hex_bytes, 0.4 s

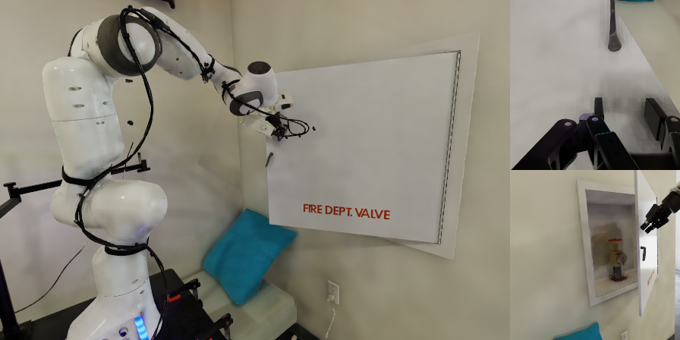R 80 81 1073, 18 67 72, -76 -37 53, 44. Camera 526, -1 20 98, 100 5 0

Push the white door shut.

6788949B281678B837807
